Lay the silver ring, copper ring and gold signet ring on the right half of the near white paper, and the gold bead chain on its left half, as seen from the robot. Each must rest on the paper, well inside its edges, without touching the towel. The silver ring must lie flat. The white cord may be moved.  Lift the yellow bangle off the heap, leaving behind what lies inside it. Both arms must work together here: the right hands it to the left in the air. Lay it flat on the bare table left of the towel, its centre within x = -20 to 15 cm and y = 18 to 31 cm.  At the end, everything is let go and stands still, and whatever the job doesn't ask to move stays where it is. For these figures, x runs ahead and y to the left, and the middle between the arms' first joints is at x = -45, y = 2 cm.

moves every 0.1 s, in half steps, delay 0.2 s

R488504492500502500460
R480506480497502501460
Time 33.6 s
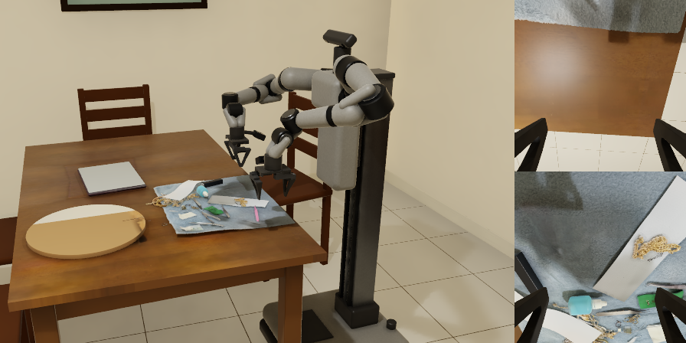C519 R480668745500600499532499405089e517610821 L510667658498600499594502534089e580580625

R447516458497504503460e467530456
R424522439498504506473e451534434
R398520423497506509489
R387518411494506511500
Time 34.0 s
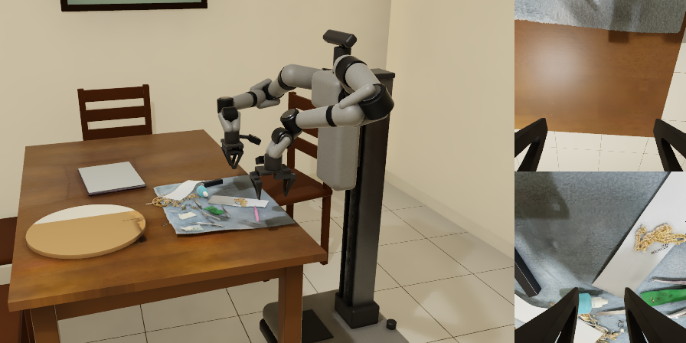C519 R473673742501600501529500404034e513615815 L510667658498600499594502534089e580580625

R391526406495508509500
R399528402495506507500e442506382
R411528411495504507500e448486390
R414518419493502508500
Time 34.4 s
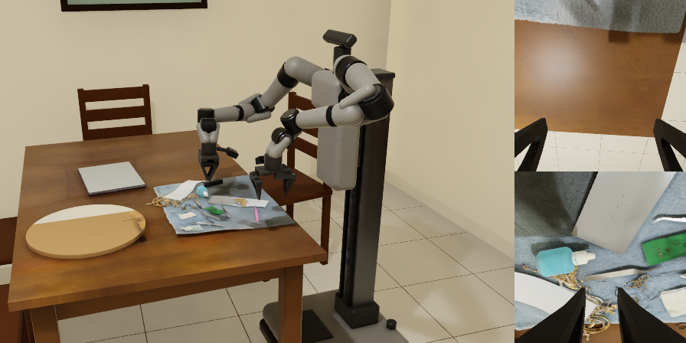C519 R452679730494600501522502403027e504625797 L510667658498600499594502534089e580580625

R438524431494502504500
R459532441493502502500
R482532455494498500500e492498446
R496530471e497498467
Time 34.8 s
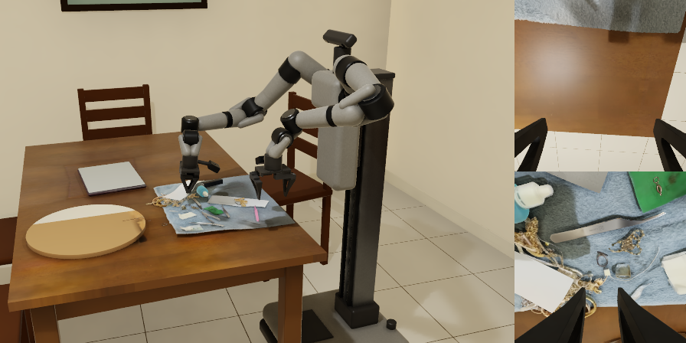C519 R434688718490599502518504402027e495623775 L510667658498600499594502534089e580580625

R499514478
R502512484
R503504484
R505498487
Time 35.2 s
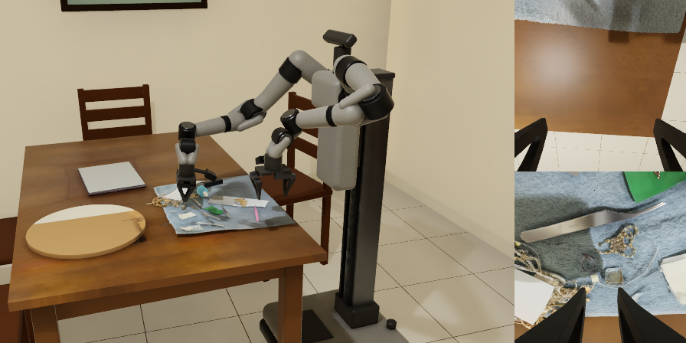C519 R432694715490599501518503402027e495623768 L510667658498600499594502534089e580580625

R502496488
R501496490
R502496488
R502496488
R501498490
R502498494
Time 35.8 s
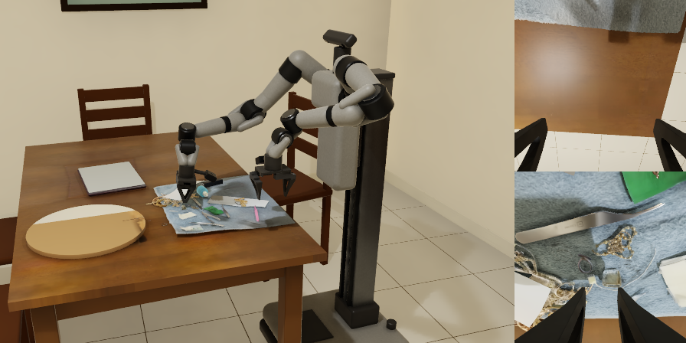C519 R432694714490599501518503402027e495624768 L510667658498600499594502534089e580580625

R501498496
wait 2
R499502497500496500500
R498502495500492500500
R496506492500492500500
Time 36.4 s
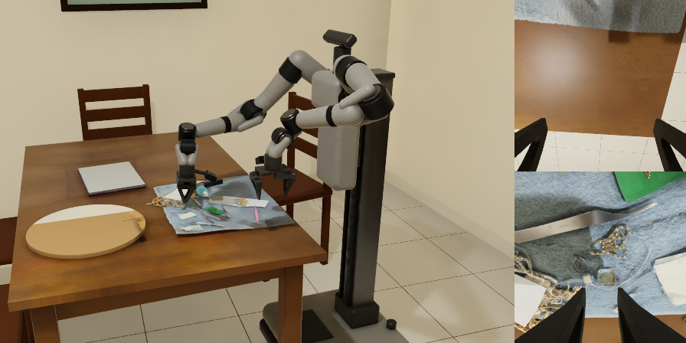C519 R432694713490599500519502402027e495623767 L510667658498600499594502534089e580580625

R496506492
R498506493499496502500
R499508496
R499512497500496500500
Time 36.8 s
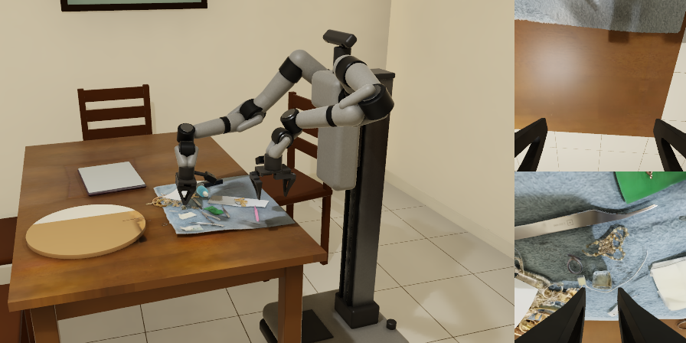C519 R431695712490599499524501403027e494623764 L510667658498600499594502534089e580580625

R499510497
R499506496
R498504495
R498506499
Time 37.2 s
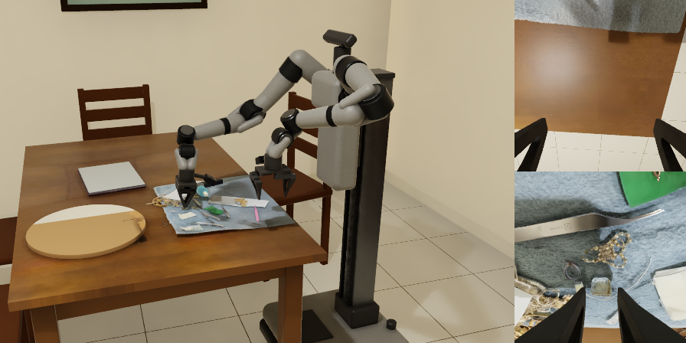C519 R432698712490599499526501403027e494623763 L510667658498600499594502534089e580580625

R500506500
R500508500
R498510499e496490494
R498510499e496488492
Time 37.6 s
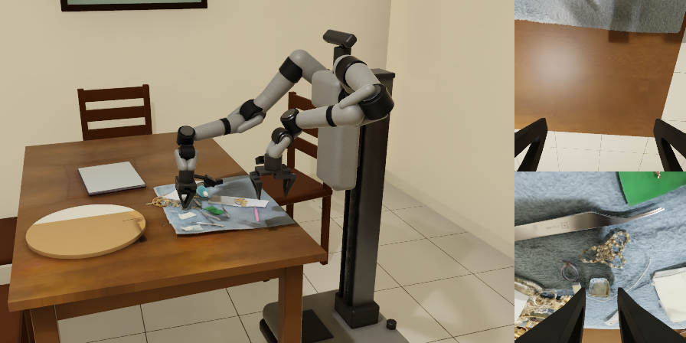C519 R431699711489599499526501403027e494623762 L510667658498600499594502534089e580580625

R496506501
R496500499499500502484
R499502497500500500484
R499502497500500500493
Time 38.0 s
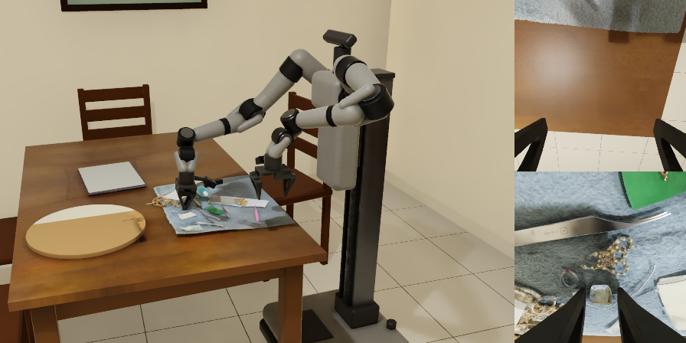C519 R431700712490600498526501403022e494622761 L510667658498600499594502534089e580580625

R498500499500500500494
R500500500500500500494
R500502500502500501494
R500500500502500501504
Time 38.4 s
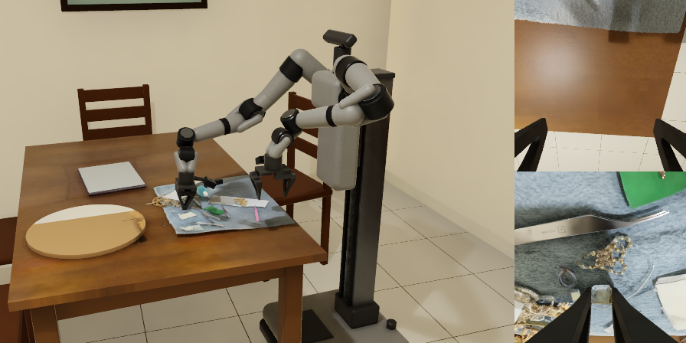C519 R431700711490600498526500403017e494621761 L510667658498600499594502534089e580580625

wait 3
R505494504
R513488505
R507466505
R502454513
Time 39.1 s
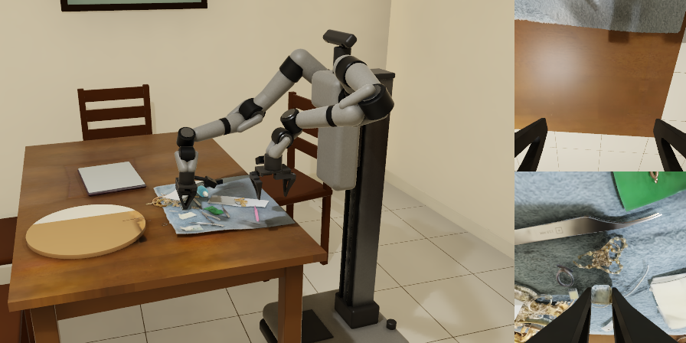C519 R432699710490599498527501404017e494621762 L510667658498600499594502534089e580580625

R515446518500506500500
R531442521499508502500
R562462541502514501500
R587490559504518499500
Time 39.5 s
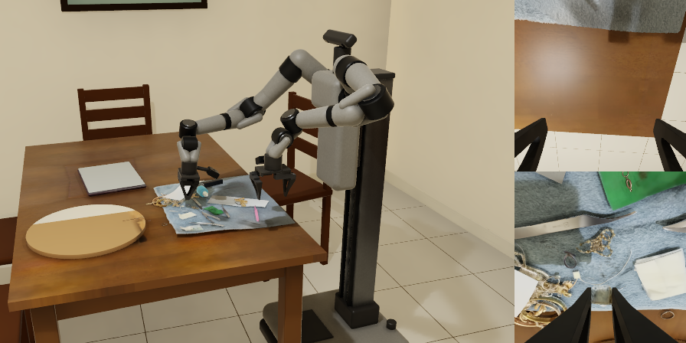C519 R435688710489599497525500403017e495622772 L510667658498600499594502534089e580580625

R610512567503520497500
R614514568503522497500e549476619
R601516562503520497500e540462595
R582516550501516498500
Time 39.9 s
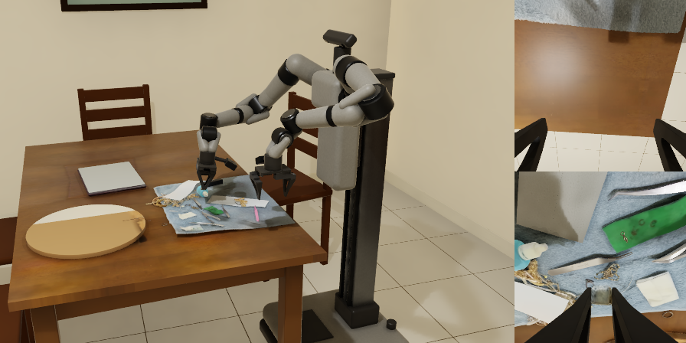C519 R453683719488599498512500401017e502623794 L510667658498600499594502534089e580580625

R553520536500514500500
R549532524500508500500
R531542515
R517540506e506504502
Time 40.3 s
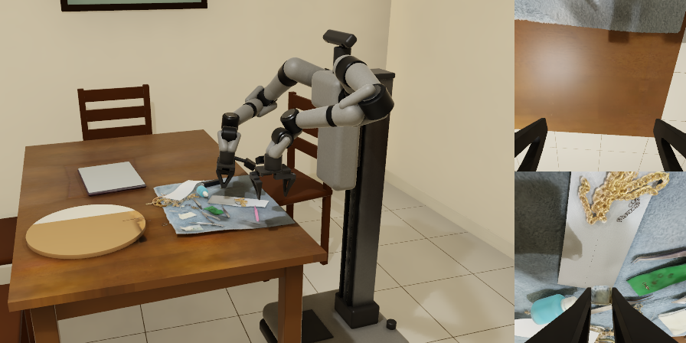C519 R468687727488599501501501400017e509618807 L510667658498600499594502534089e580580625

R504536499e499504496
R499534502
R496518494
R500514494
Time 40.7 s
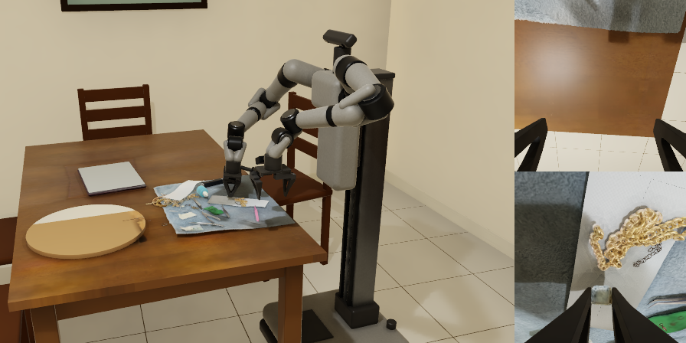C519 R473696729490599502500502400017e511620808 L510667658498600499594502534089e580580625

R498506495
R499504497
hold
hold
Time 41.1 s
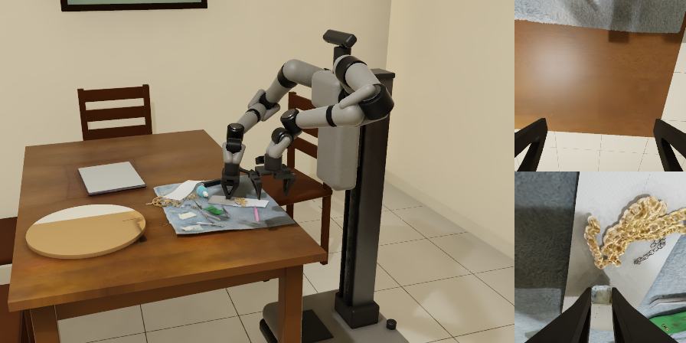C519 R471697729488599502500502400017e511621808 L510667658498600499594502534089e580580625

R501500496
R501502496
hold
hold
hold
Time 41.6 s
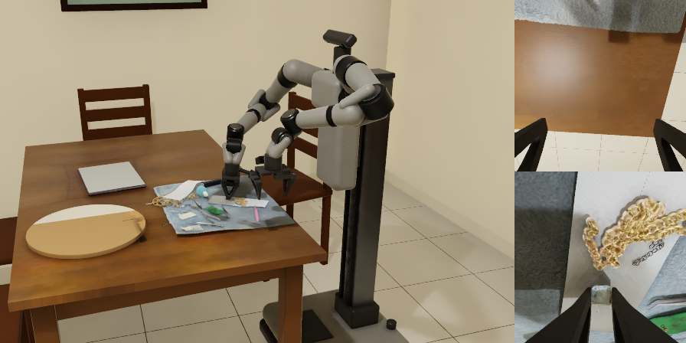C519 R471698729489599501500501400017e511621808 L510667658498600499594502534089e580580625

hold
R500500500500502500514
R500500500500502500509
R500500500500500500504
hold
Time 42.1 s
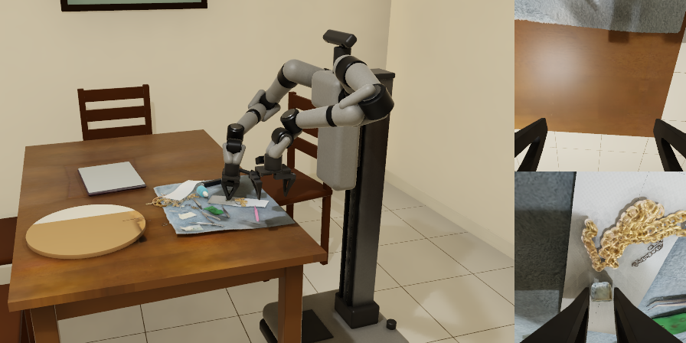C519 R471698729489599501500501400024e511621808 L510667658498600499594502534089e580580625

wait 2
R500494500
R500490500
R499472502
R500456500
R480446501503500499500
